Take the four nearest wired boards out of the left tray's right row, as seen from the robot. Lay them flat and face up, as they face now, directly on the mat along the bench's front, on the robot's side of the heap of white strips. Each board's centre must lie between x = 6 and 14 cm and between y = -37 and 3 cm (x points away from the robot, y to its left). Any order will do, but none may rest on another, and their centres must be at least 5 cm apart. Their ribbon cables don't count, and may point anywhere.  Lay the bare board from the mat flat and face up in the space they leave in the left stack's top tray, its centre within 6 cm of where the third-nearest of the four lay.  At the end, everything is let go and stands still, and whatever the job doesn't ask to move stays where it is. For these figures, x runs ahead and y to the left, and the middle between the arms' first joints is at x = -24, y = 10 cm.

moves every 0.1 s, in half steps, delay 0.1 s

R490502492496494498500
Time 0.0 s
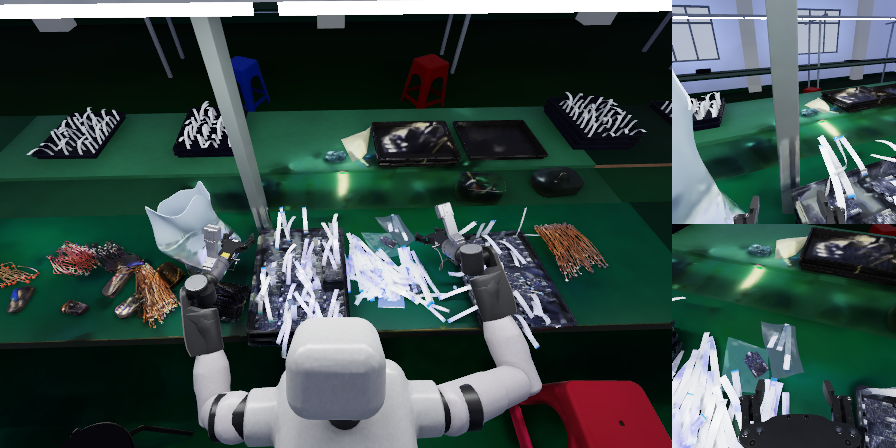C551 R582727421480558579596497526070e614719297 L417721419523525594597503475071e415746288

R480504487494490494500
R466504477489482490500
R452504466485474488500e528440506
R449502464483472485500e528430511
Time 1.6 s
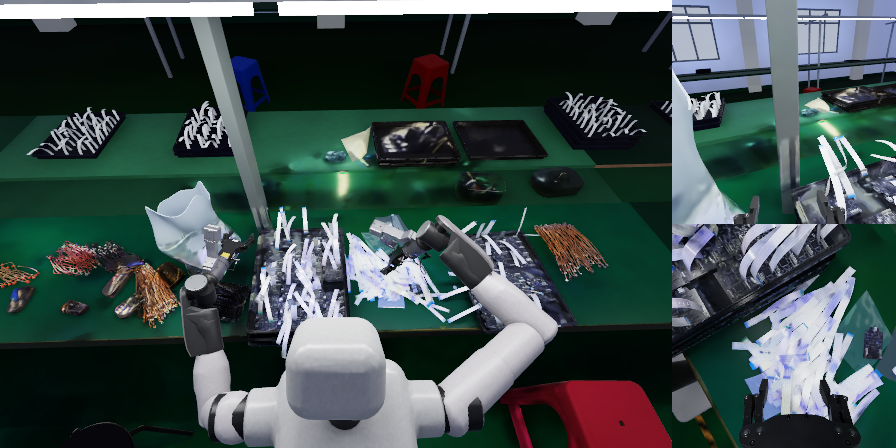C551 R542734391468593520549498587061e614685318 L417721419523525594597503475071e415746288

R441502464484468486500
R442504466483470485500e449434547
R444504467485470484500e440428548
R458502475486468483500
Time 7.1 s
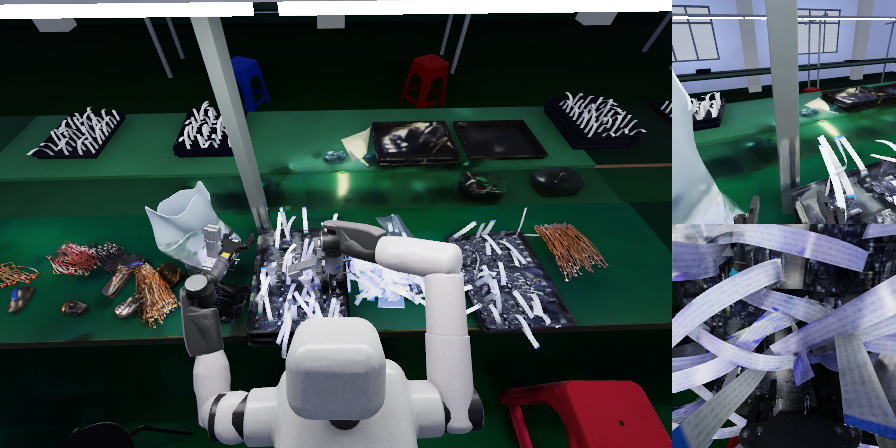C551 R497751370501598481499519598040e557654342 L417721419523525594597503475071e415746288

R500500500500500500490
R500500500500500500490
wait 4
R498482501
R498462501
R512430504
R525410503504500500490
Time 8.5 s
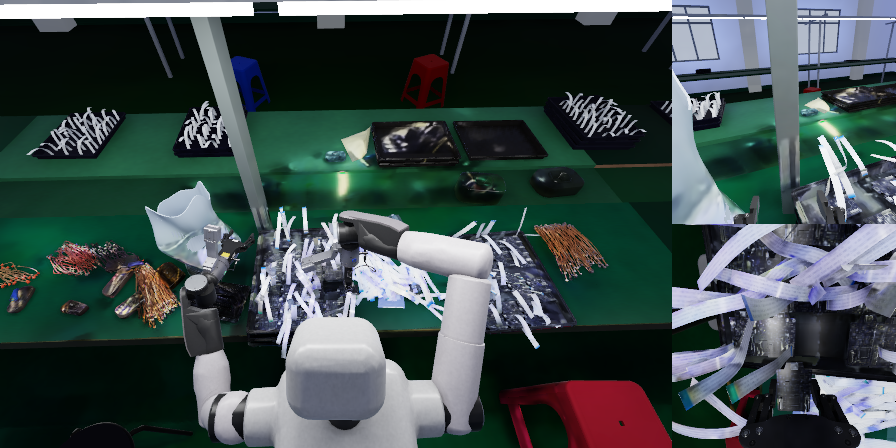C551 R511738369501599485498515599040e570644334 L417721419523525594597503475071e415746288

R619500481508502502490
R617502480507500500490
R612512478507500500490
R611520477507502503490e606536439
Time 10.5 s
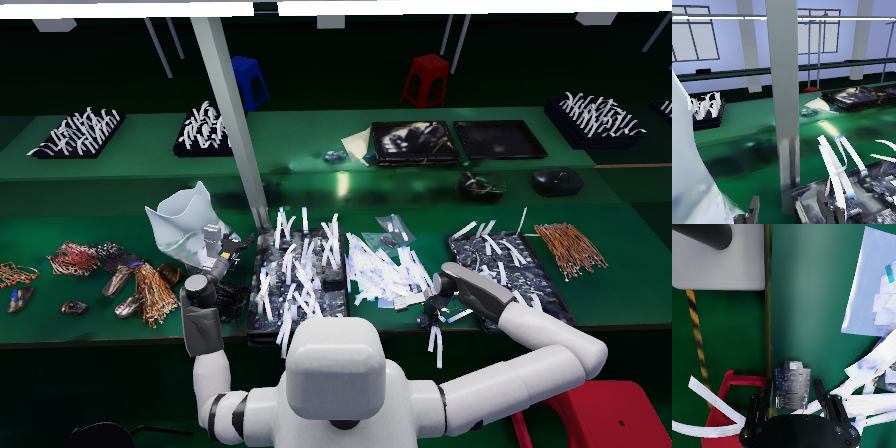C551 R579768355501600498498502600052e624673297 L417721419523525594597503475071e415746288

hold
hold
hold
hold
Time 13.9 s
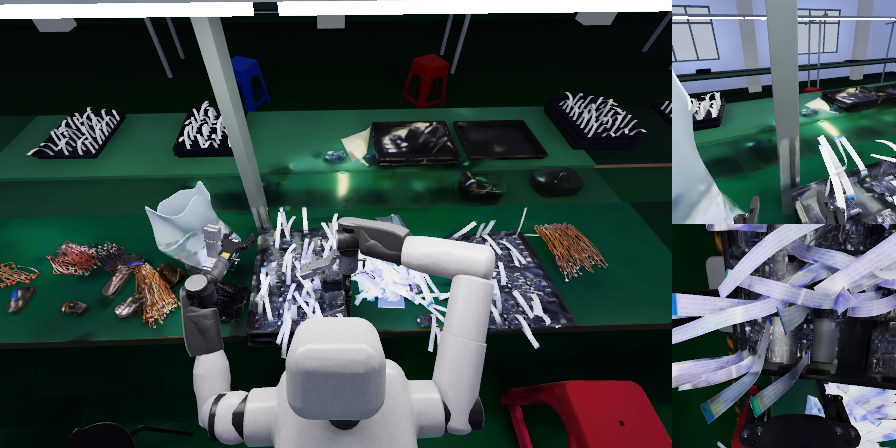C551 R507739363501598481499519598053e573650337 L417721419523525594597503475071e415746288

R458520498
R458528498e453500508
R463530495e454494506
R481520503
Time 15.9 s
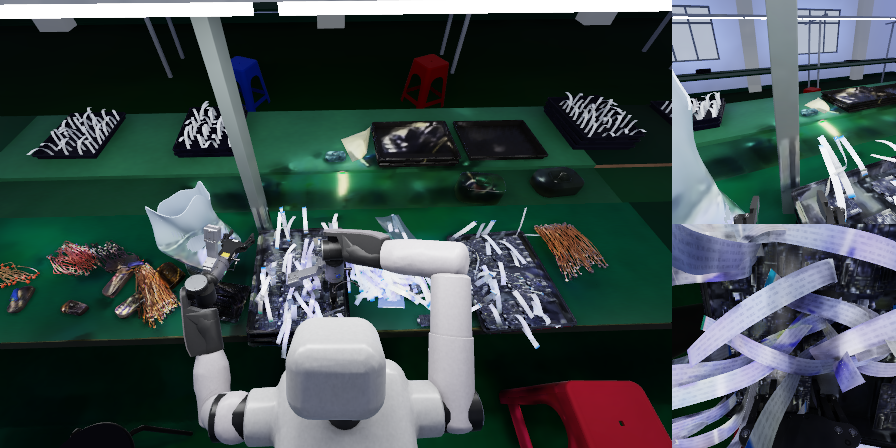C551 R496751363500598481498519598040e560652341 L417721419523525594597503475071e415746288

hold
hold
R500482500
R498466501
R508434505
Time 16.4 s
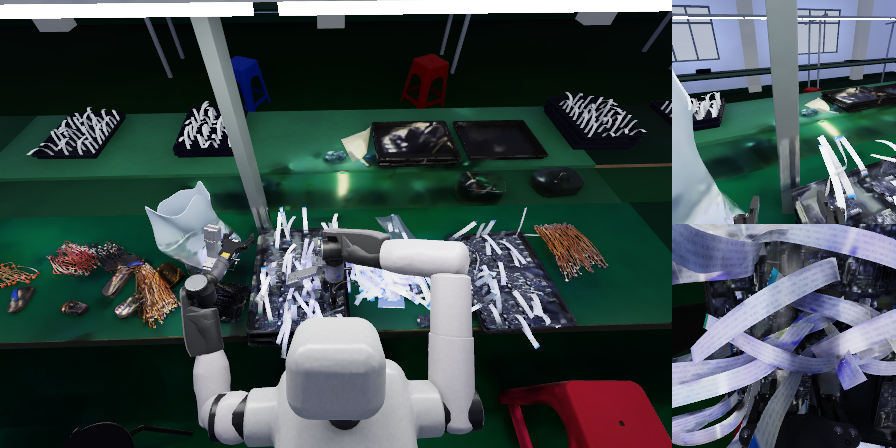C551 R497750362500598481498519598040e560651340 L417721419523525594597503475071e415746288

R515412505
R555436505507502500490
R591472501510502501490
R612494493510502501490
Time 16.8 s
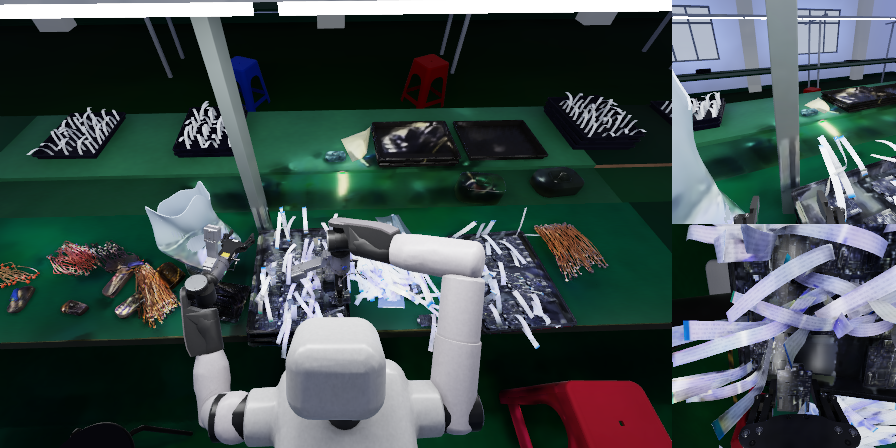C551 R504738362501599483498517599040e566643334 L417721419523525594597503475071e415746288

R611496491510500501490
R608504488508500502490
R608510488509502504490
R604524484508502502490
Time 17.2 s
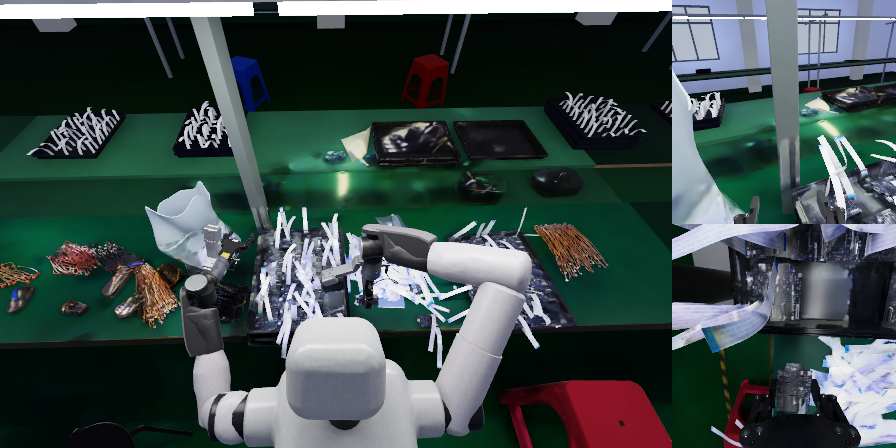C551 R526739360501599490498510599040e586641326 L417721419523525594597503475071e415746288

R598536483507502503490e599544454
R591550480506502501490e598564457
R585562474503504505490
R577568475502502503490
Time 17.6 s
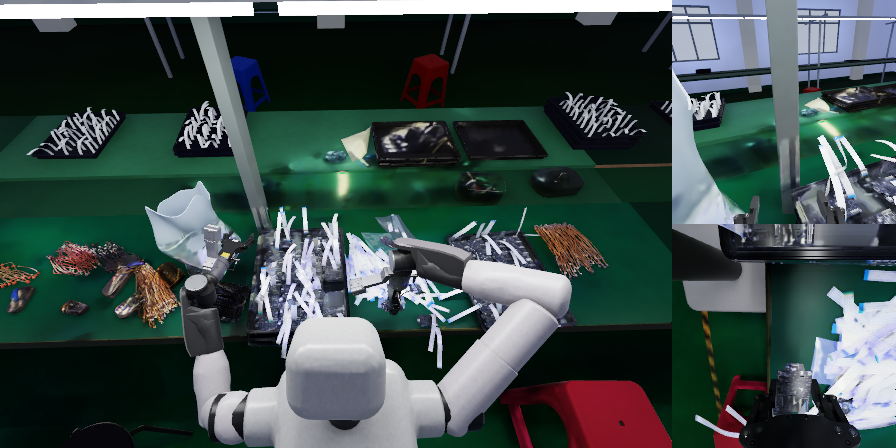C551 R547747358501600496498504600040e604649317 L417721419523525594597503475071e415746288

R571570478504502502490
R544566486e547568477
R521564489e533572493
R502550489
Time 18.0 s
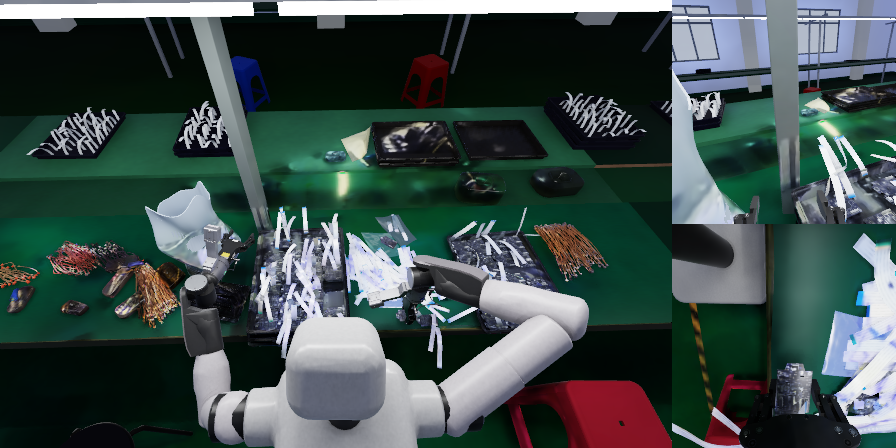C551 R559761355501600499497501600040e614659311 L417721419523525594597503475071e415746288

R500534493
R497522499
R498518501e510536501
R498510501500500500514e511532498
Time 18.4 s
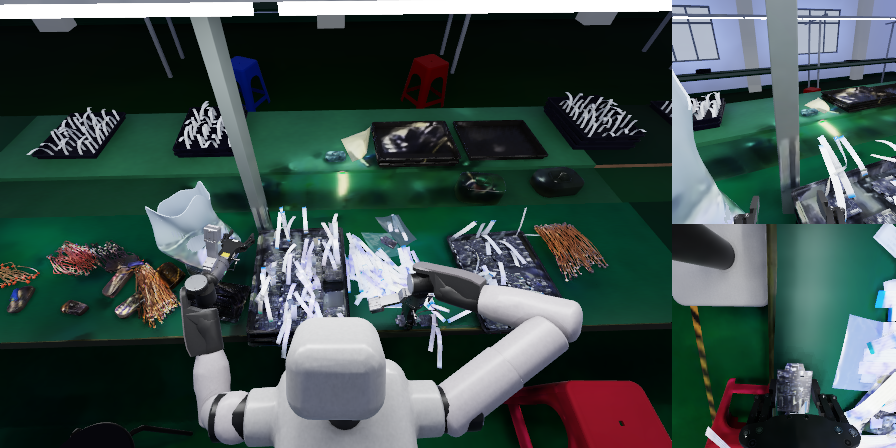C551 R559767354500600498498502600040e615664312 L417721419523525594597503475071e415746288

R496506498499504503514
R499502498498502501511
R498500501
hold
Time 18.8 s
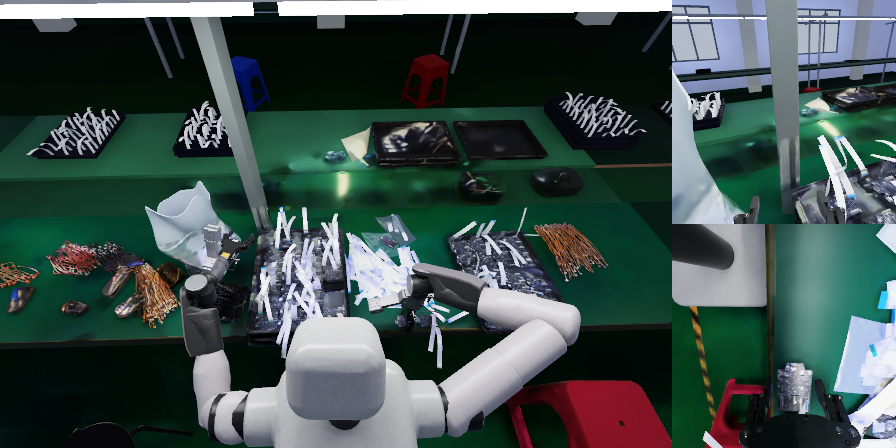C551 R559768354501600498498502600052e617669311 L417721419523525594597503475071e415746288

hold
hold
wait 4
R500480500
R500460500
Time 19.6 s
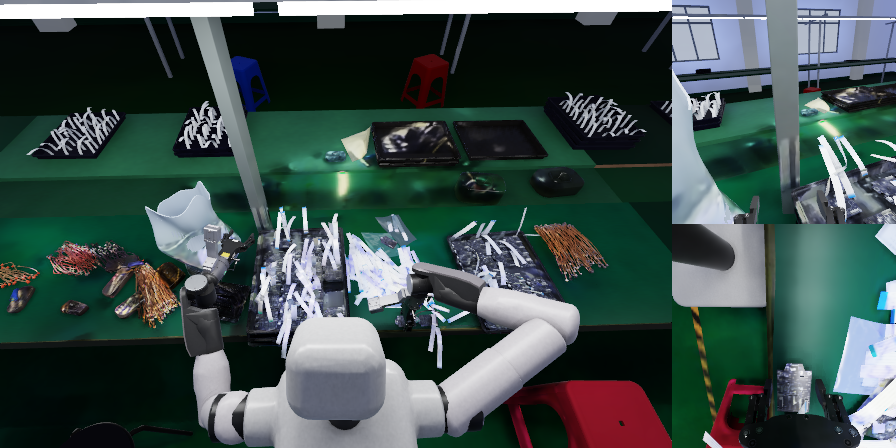C551 R559768354500600497499503600052e616668312 L417721419523525594597503475071e415746288

R476436503500500500500
R452422507497500499500e481474519
R421428510493498500500e456468550
R403442512491498501500
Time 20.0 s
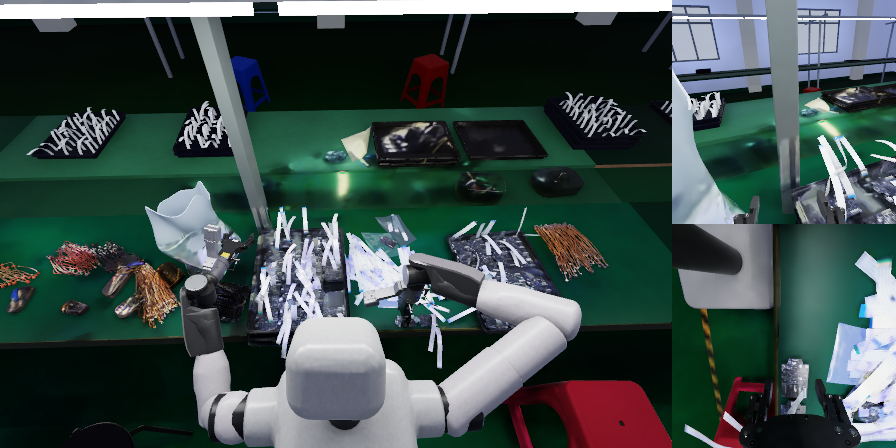C551 R552756354500600494499506600052e613664314 L417721419523525594597503475071e415746288

R397450509490498499500
R396450507489498498500
R396452507487498499500e403452560
R394454508486498500500e395448551
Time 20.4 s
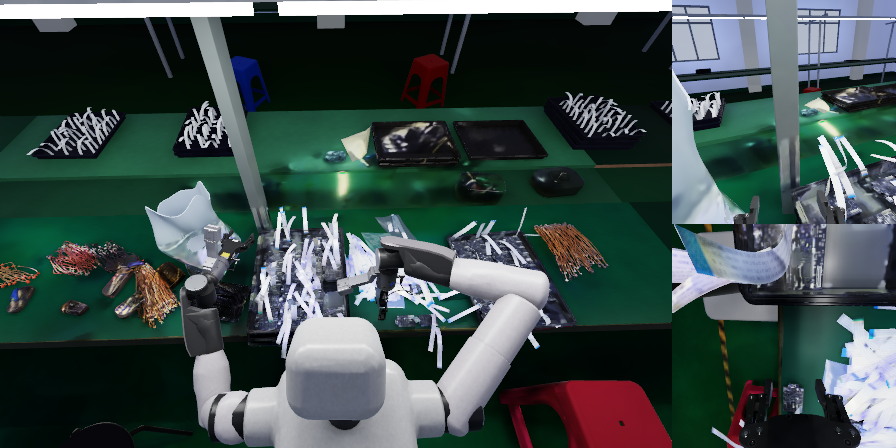C551 R531745355500599485499515599052e599658327 L417721419523525594597503475071e415746288

R400466514
R401480509
R425494501
R450502499e447480510
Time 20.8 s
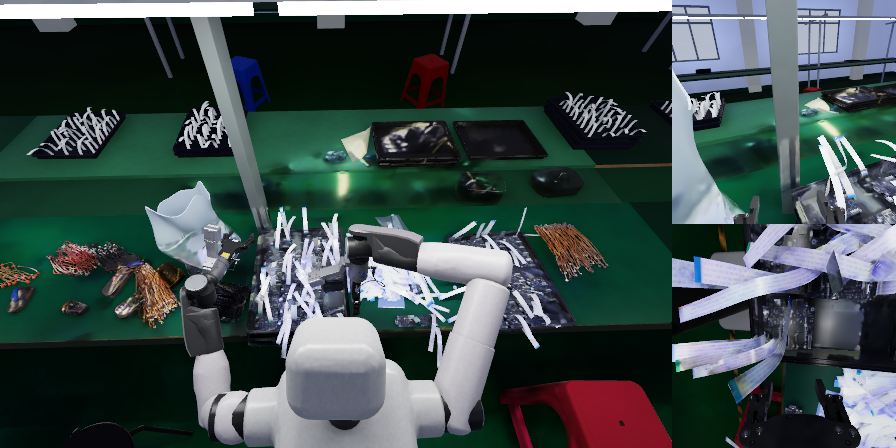C551 R513739356500598481499519598052e582652335 L417721419523525594597503475071e415746288

R478504500e468478499
R499500506
R502498503
hold
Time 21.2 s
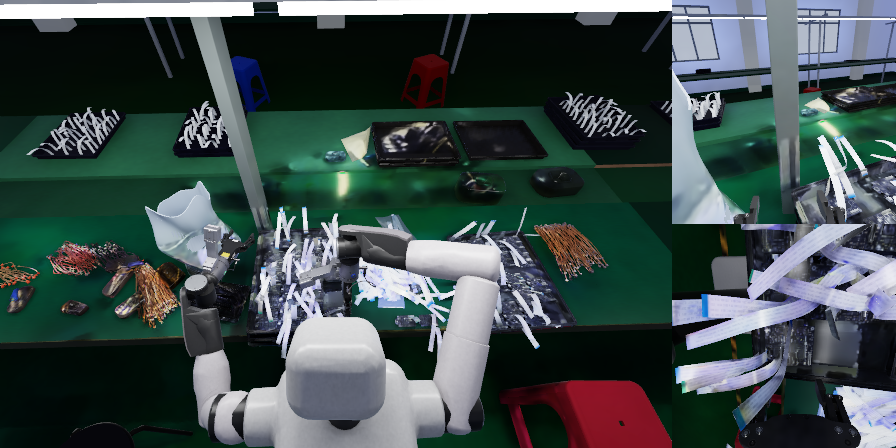C551 R507739356500598481498519598052e575650336 L417721419523525594597503475071e415746288

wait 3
R486504500
R468506499
R457520496
R457528496e452498510
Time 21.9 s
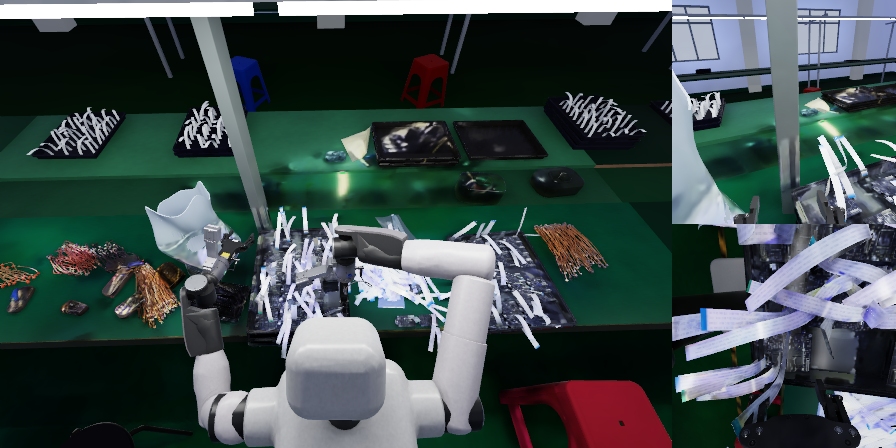C551 R504739356500598481499519598052e573650337 L417721419523525594597503475071e415746288

R463530495e451492505
R482520505
R490518504
R496522500
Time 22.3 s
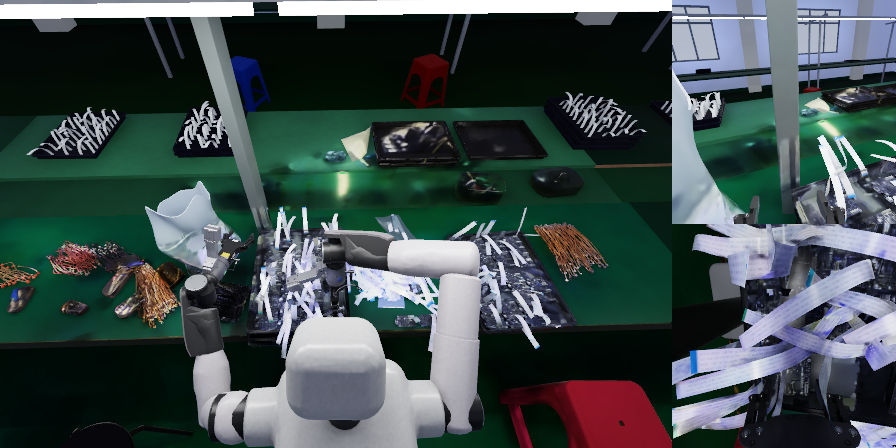C551 R497744356500598481498519598052e565650339 L417721419523525594597503475071e415746288

R498524497e483492499
R498520497e481486496
R503512505
R501512502
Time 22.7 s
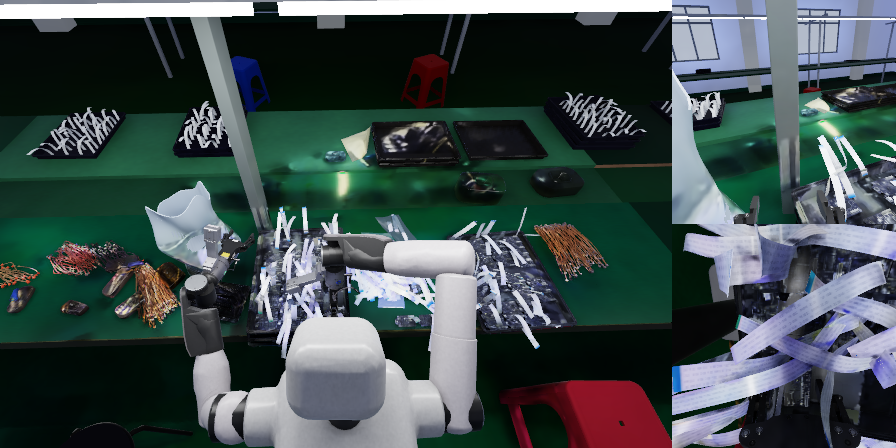C551 R497748356500598481498519598052e562649339 L417721419523525594597503475071e415746288

R500514500
R501518497e487494499
R501512497500500500477e488492496
R504502502502500499477
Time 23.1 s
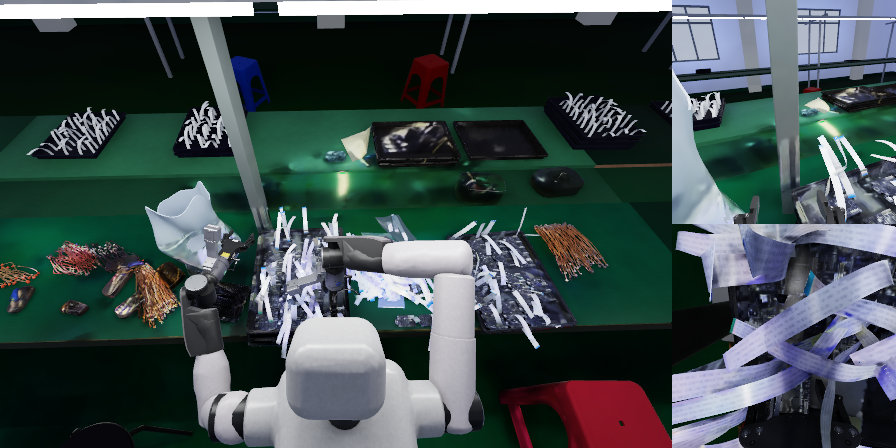C551 R496751356500598481498519598049e561649339 L417721419523525594597503475071e415746288

R503500501500500500485
R503502501500500500490
R500502500500500500490
R500500500500500500490
R500500500
hold
R500500500
R500500500
R501482502
R499462503
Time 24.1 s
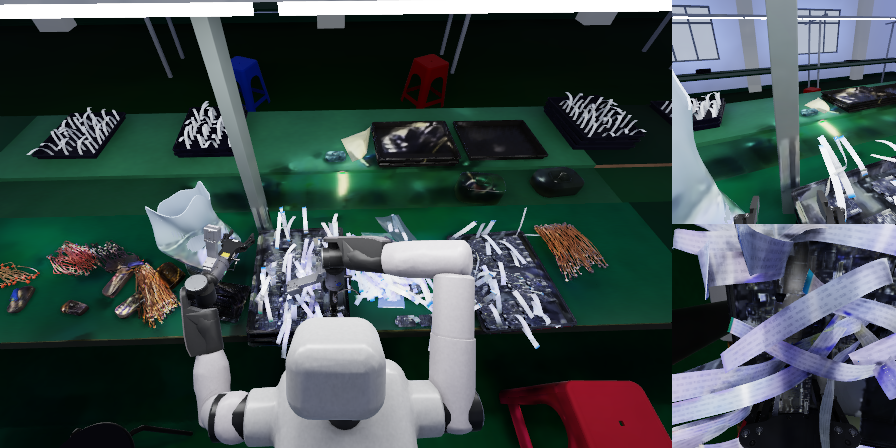C551 R496751356500598481498519598040e561649339 L417721419523525594597503475071e415746288

R513432506
R525412506504500500490
R565440506510500501490
R600480500512500500490
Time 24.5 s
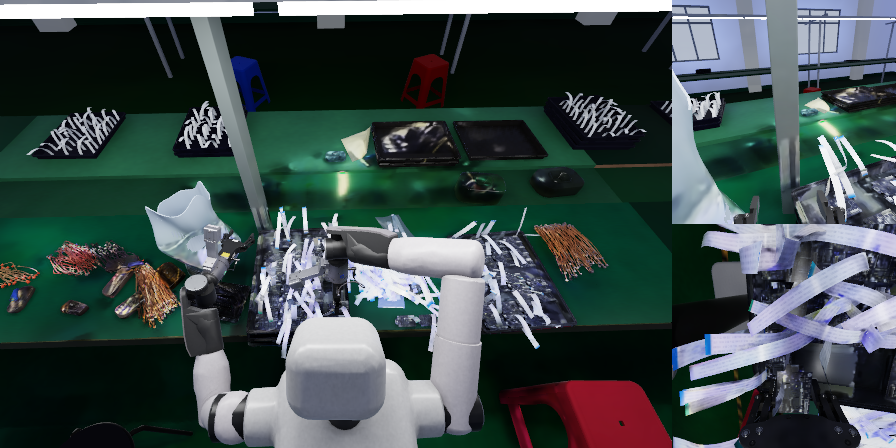C551 R501739356500598482498518598040e566642333 L417721419523525594597503475071e415746288

R617506494512502500490
R613512492513502501490
R605536490510502501490
R595558489508502502490
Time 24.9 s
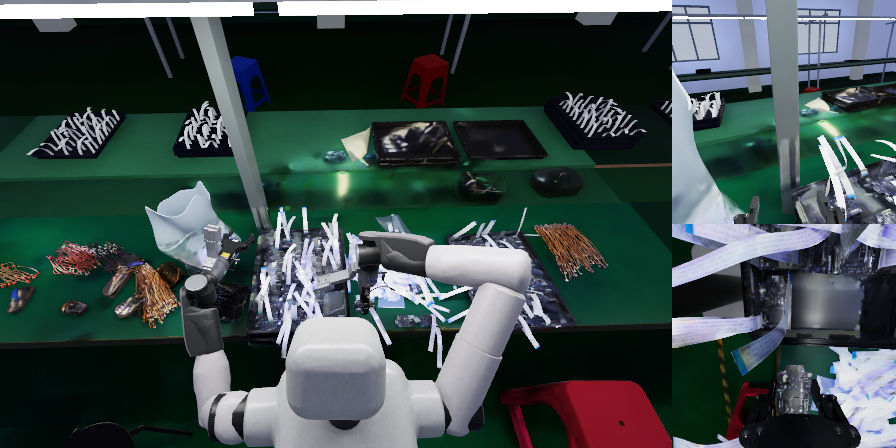C551 R523740356501600492498508600040e584640326 L417721419523525594597503475071e415746288

R576580485508500502490e581560489
R560592486508500502490e574576500
R533592481
R520584483
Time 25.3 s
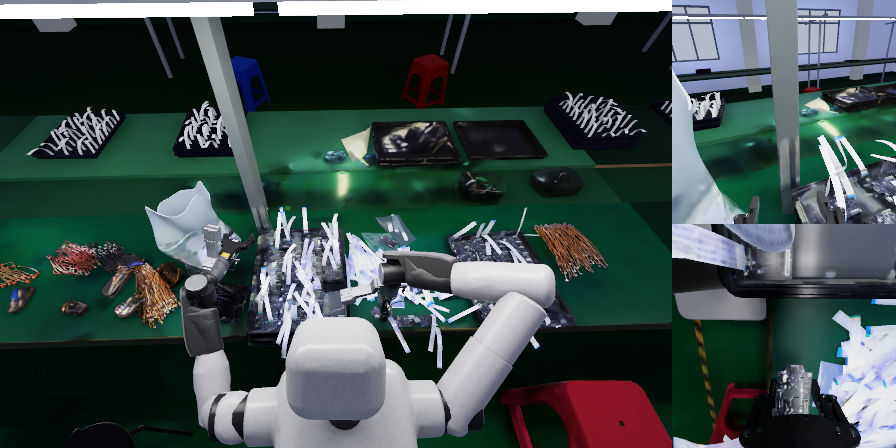C551 R537753356500600500498500600040e598648323 L417721419523525594597503475071e415746288

R507558488
R502538492e511544514
R499526498e514542510
R496524493
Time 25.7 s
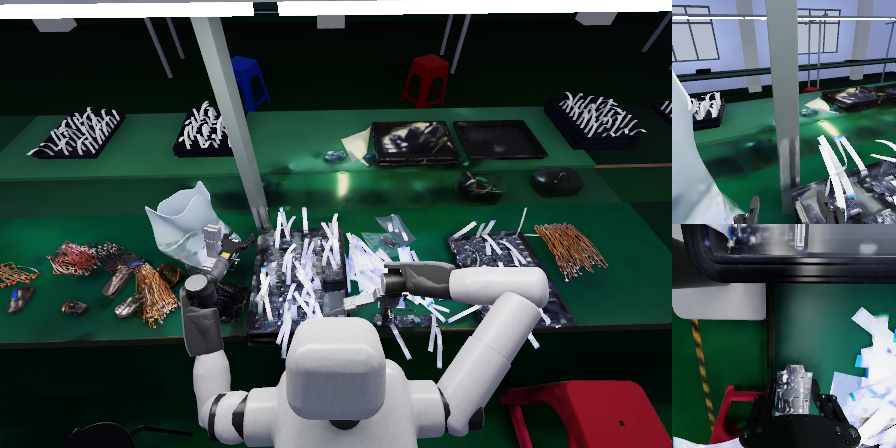C551 R540765355501600500498500600040e600656326 L417721419523525594597503475071e415746288

R498514497498502501514
R499504498500500500514
R498500501500500500511
hold
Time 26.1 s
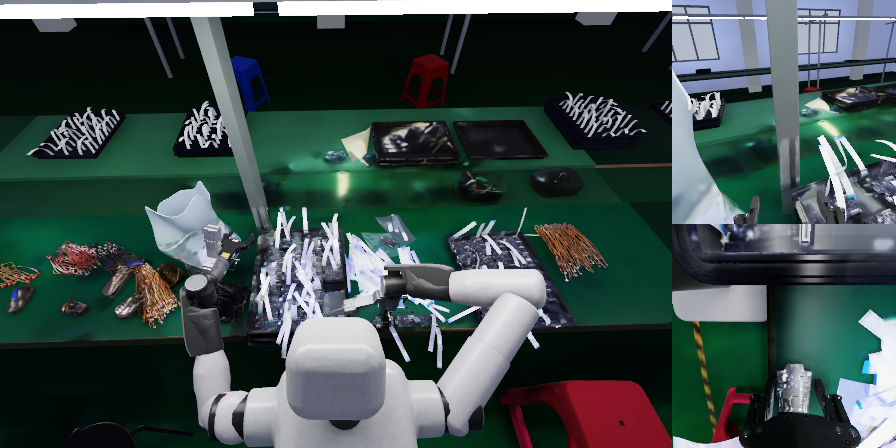C551 R539768354500600499498501600051e601660326 L417721419523525594597503475071e415746288

hold
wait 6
R502482499
R502464499
R486436504500500500496
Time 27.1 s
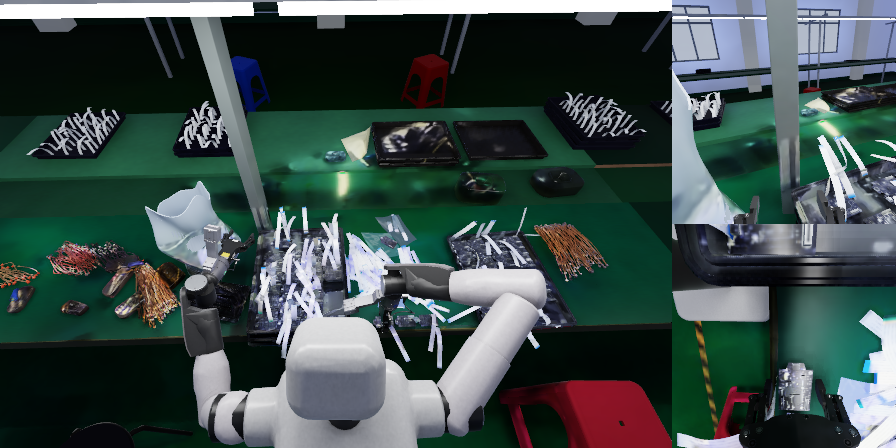C551 R539767353500600498498502600052e601659326 L417721419523525594597503475071e415746288

R471416507498500501495
R445412514498500501482
R430418516497500499485
R418424517494498499474
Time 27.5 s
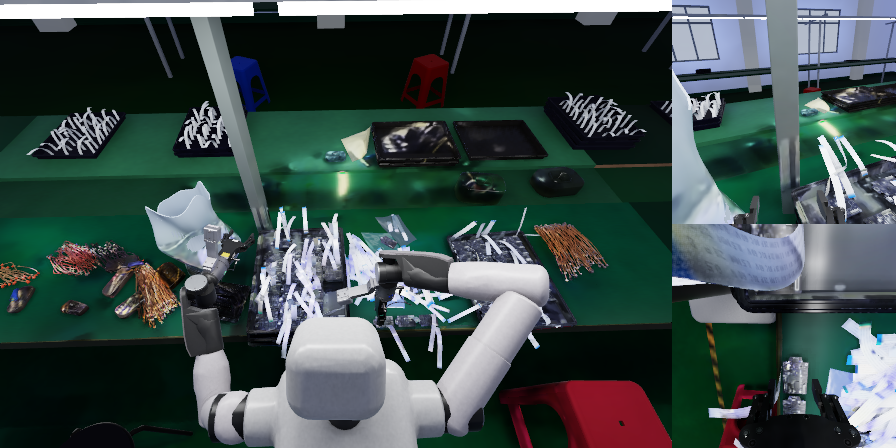C551 R532752353500600494500506600040e597652326 L417721419523525594597503475071e415746288

R415428516493498500482
R413450513497498499489
R413470508
R433490502e433476514
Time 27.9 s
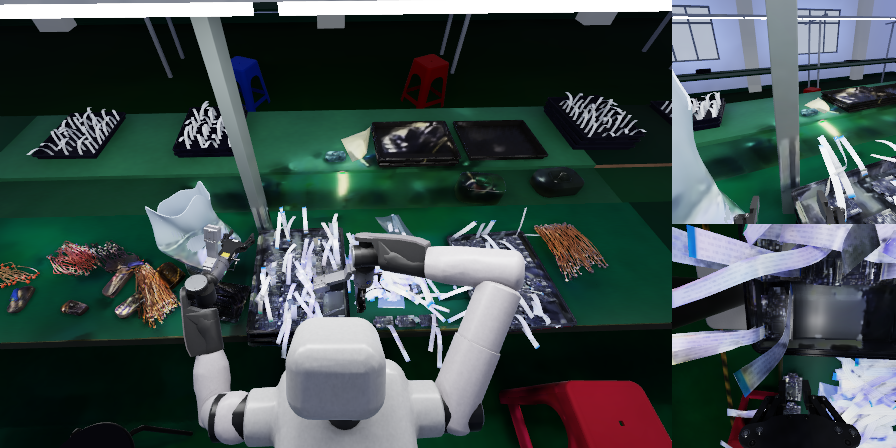C551 R515740355500599489499511599019e583645331 L417721419523525594597503475071e415746288

R453498501e447474503
R484500508
R496498505
R502500503
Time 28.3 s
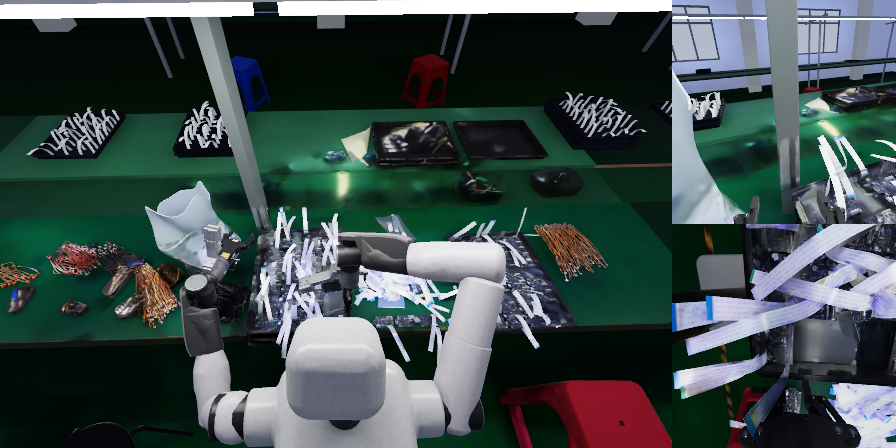C551 R507739355500599489498511599019e574643333 L417721419523525594597503475071e415746288

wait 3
R489502498506500501500
R480508494512500500500
R473524484512500500500
R474534481510498501500e473494503
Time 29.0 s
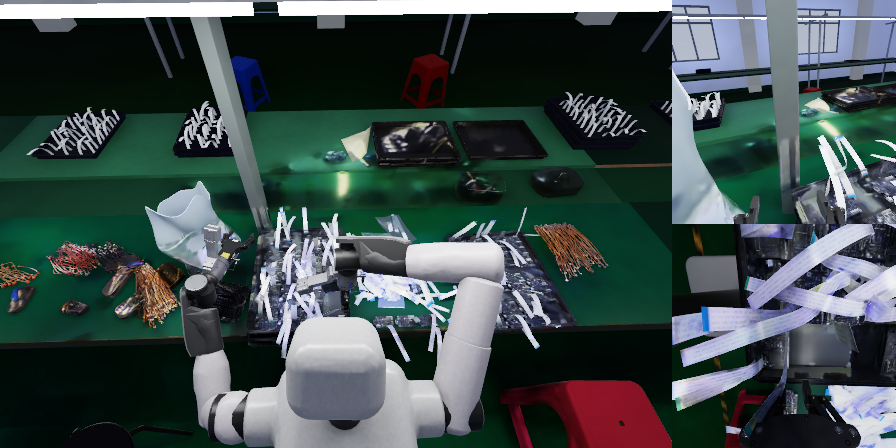C551 R505740355500600496499504600019e573643333 L417721419523525594597503475071e415746288

R479532482507498500500e466480495
R496526498508498497500
R500524500
R501524497e478486495
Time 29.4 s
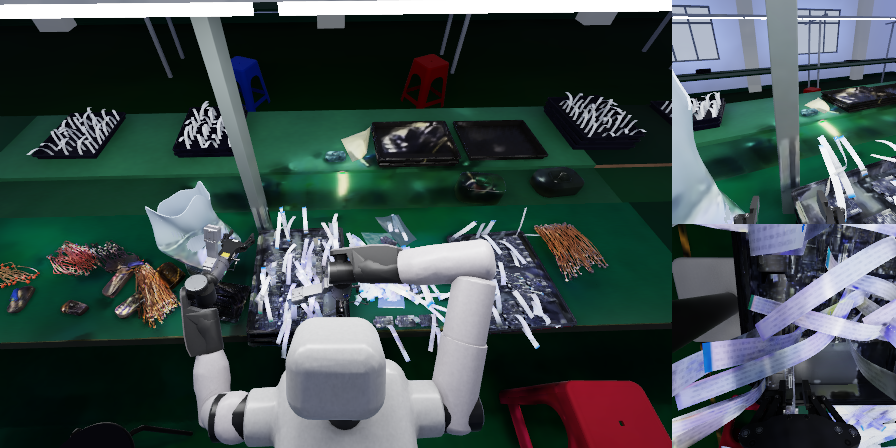C551 R501746353500600501499499600019e569642333 L417721419523525594597503475071e415746288

R500520496e472478489
R505512504
R504512502
R502514499
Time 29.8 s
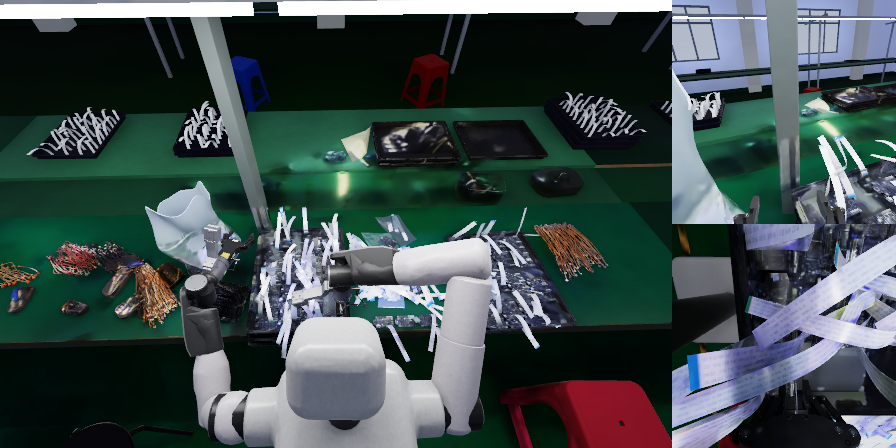C551 R501749353500600501499499600019e566640333 L417721419523525594597503475071e415746288

R501514497497500499490e485494498
R501510497497500499490e483492496
R500508500500500500485
R502506503502500499490
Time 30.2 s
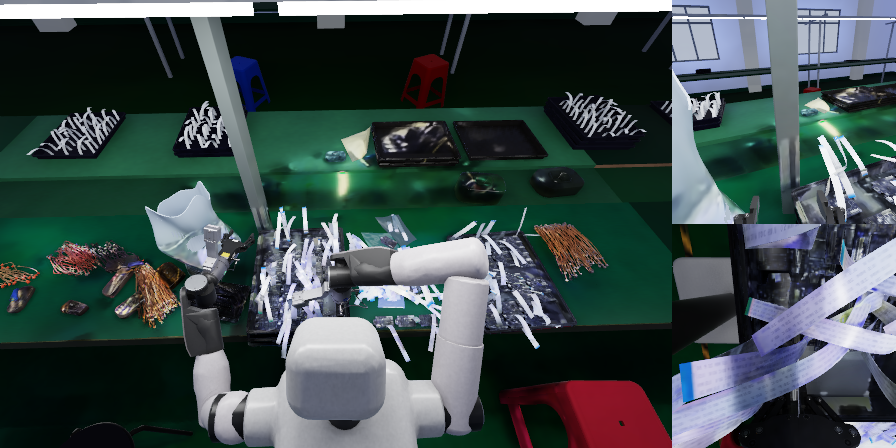C551 R501751353500600500499500600006e564640333 L417721419523525594597503475071e415746288

R502506499
R502504499
R502504499
R502504499
R502504499
R502504499
R502504499
R502504499
R502504499
R502504499
R502486499
R500470500
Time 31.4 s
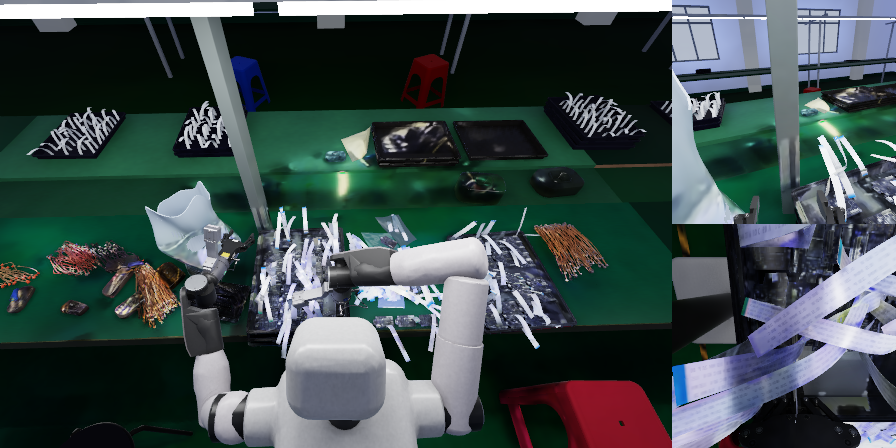C551 R501751353500600500499500600003e564639332 L417721419523525594597503475071e415746288

R504434507
R508410512
R546432520
R584464524
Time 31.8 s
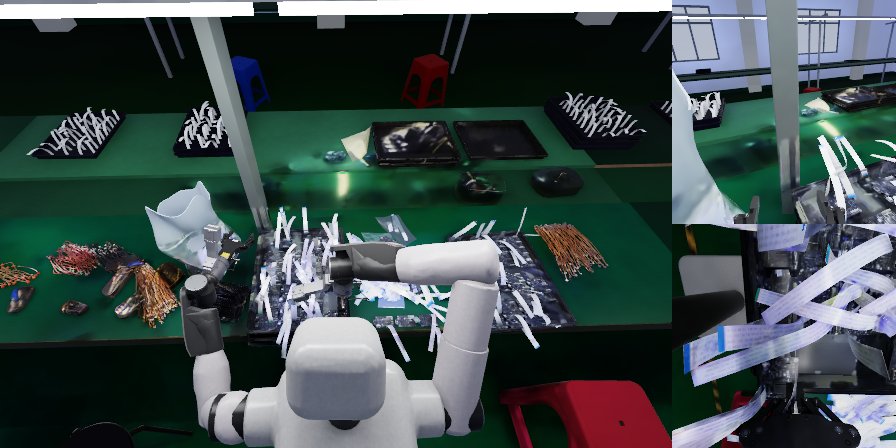C551 R504740354501600499498501600003e568634327 L417721419523525594597503475071e415746288

R607492519
R606500518
R571542511
R536580508e548568538
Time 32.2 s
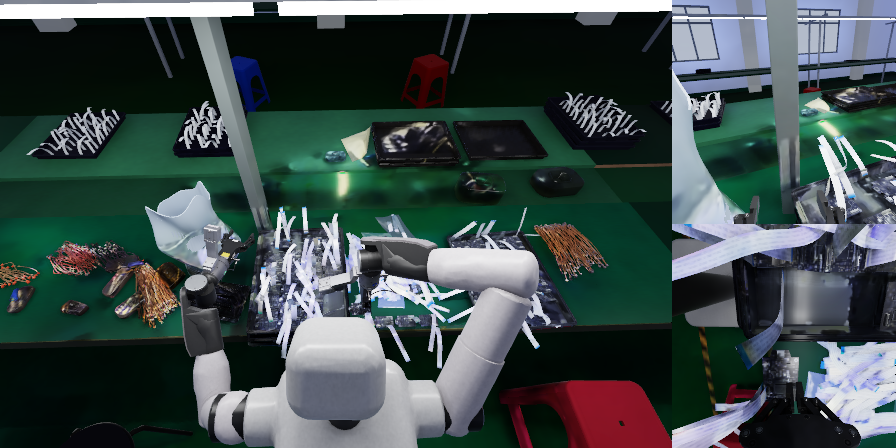C551 R523739358500600501498499600003e581634322 L417721419523525594597503475071e415746288

R510606496e533590562
R491612487495500503498
R487592487
R489574490
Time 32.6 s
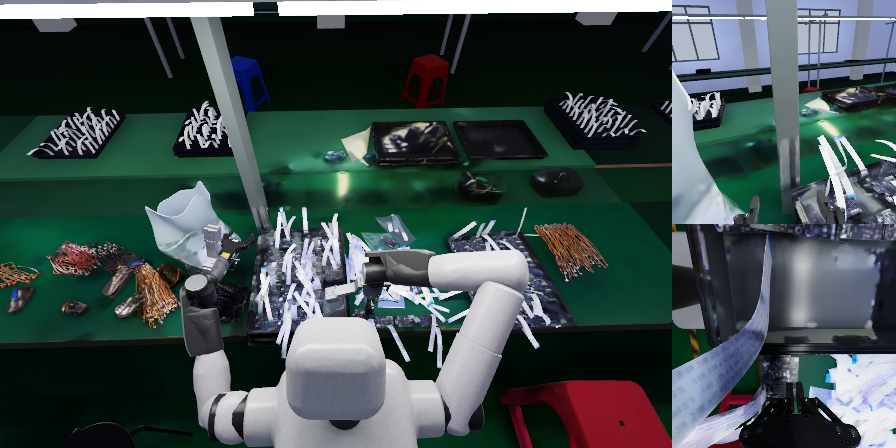C551 R525757359500600502498498600003e586647330 L417721419523525594597503475071e415746288

R492548495e502548525
R497532495e506540517
R495522496
R499520498
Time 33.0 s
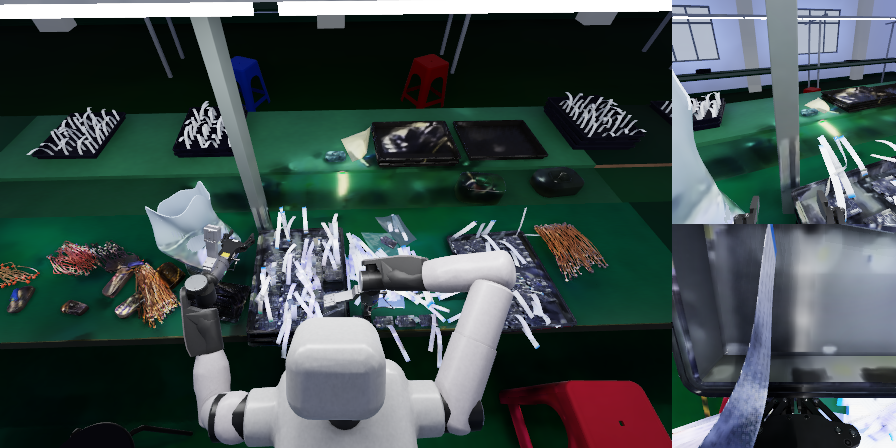C551 R524766358500600501498499600003e585654335 L417721419523525594597503475071e415746288

R500512500
R500504500
hold
hold
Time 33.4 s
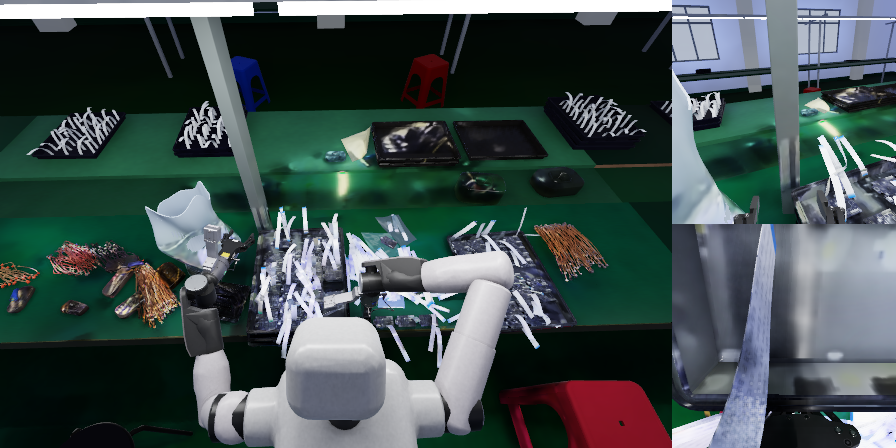C551 R524769358500600501498499600003e585656336 L417721419523525594597503475071e415746288

R498498501500500500514
R498496501500500500507
R498494501500500500511
R501492497497500499506
R500476500500500500505
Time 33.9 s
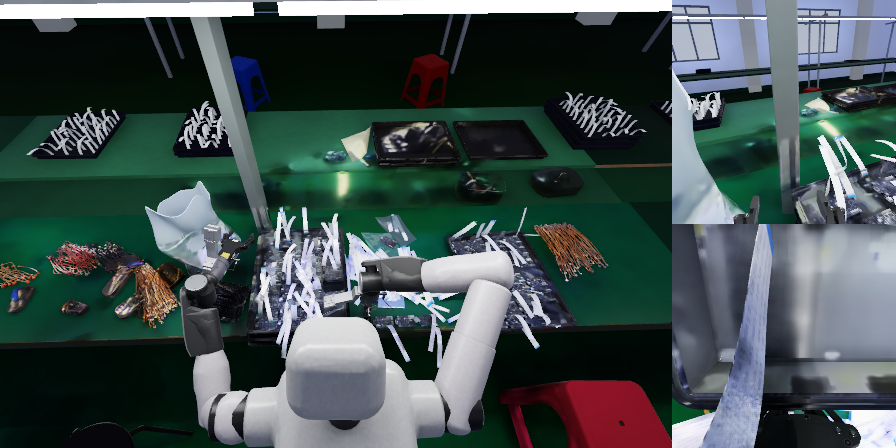C551 R524768358500600500498500600012e585655335 L417721419523525594597503475071e415746288

R499460503
R505430511
R510408522
R523422561507510503500e527474468
